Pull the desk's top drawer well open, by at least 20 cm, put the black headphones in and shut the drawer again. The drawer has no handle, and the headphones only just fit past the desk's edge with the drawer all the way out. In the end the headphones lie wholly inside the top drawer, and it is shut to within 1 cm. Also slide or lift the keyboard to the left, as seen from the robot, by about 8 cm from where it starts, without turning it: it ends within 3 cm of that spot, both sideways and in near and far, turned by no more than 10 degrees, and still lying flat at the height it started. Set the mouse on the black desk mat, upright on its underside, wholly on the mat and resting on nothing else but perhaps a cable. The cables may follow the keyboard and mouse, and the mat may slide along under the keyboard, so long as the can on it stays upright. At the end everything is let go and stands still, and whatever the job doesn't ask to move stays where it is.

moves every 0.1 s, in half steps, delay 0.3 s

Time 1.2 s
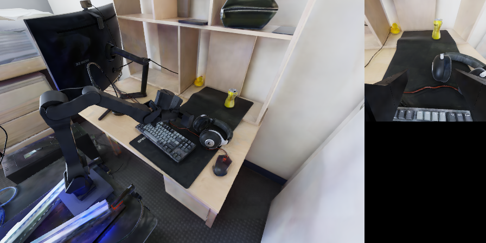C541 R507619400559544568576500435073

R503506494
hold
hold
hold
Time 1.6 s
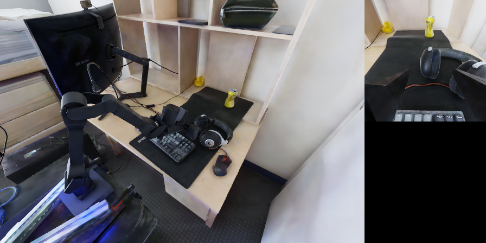C541 R513627395562539568574499433073

hold
R513510510
R525522520
R539532532
R544538541
R547536546
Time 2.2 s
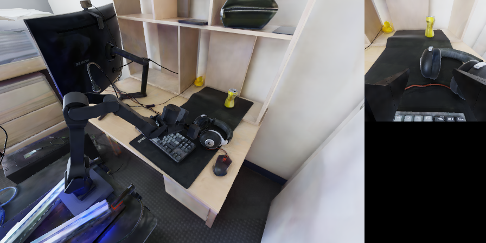C541 R514628397562539568574499433073

R546536548
R540528542
R533522537
R518510522
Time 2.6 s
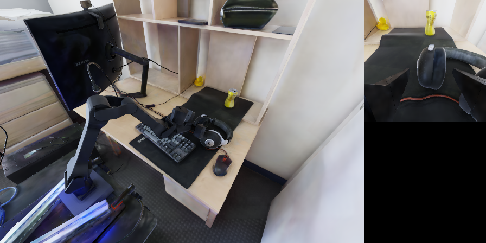C541 R522636405562539568575498434073

R503506509
R497506500
R497508503
R497504503
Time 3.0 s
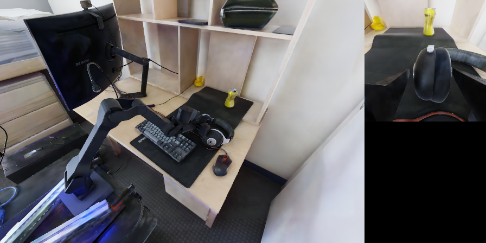C541 R528639410563538567574497433073

R497504503
R499506501
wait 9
R499504501500500503460
R500504500500500503460
R500502500500500500460
R497506500500500500460
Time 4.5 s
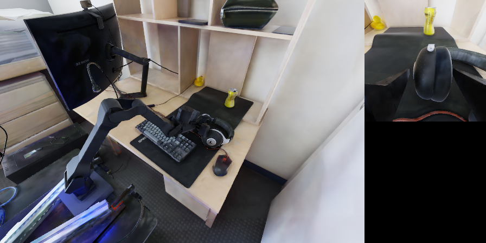C541 R528639410563539567574497433066

R500504500500500500460
R500500500500500500460
R500500497499500501460
R500502500
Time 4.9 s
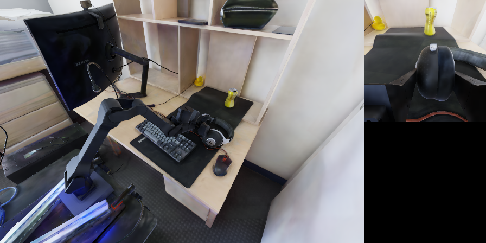C541 R528639411563538568574498433046

hold
hold
hold
R499482499
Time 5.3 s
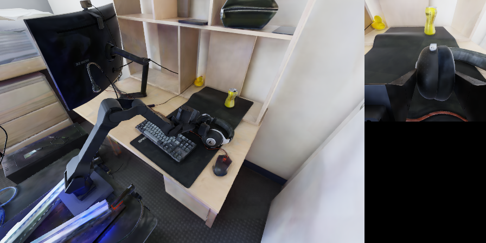C541 R528639411562539568574498433046

R500464497
R497442497
R499424496
R492388489502500493490
R483368483499498490490
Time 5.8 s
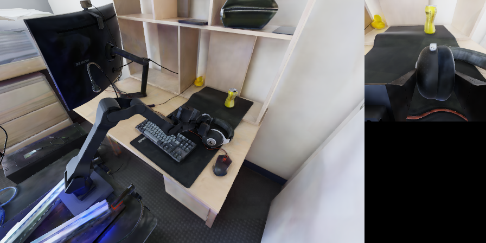C541 R527638410561542567574499433046

R458368482482490470490
R435374485468482450490
R421390496455474430490
R421406501449474421490
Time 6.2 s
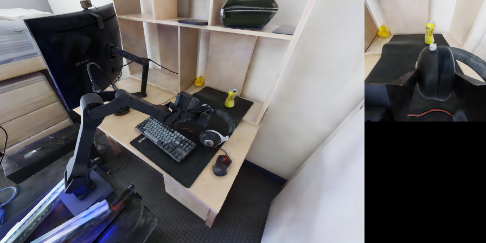C541 R524618408562541567575495434046

R425422503445474417490
R426430501445476417490
R428432494445478417490
R431438489445480417490
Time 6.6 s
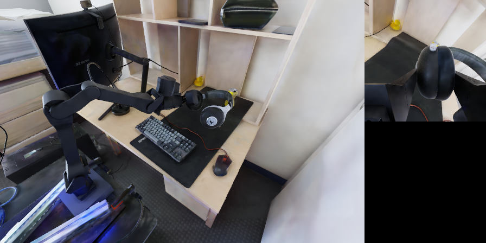C541 R510599407565533569572443460046

R431440483445480417490
R433442479445482417490
R434444475444484415490
R437446472445486414490
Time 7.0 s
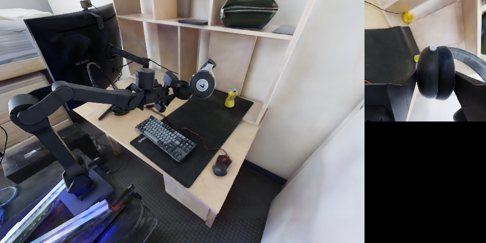C541 R496587407567523571531405502046

R437448469447488413490
R436448468448488414490
R433450465448490414490
R430452465449492413490
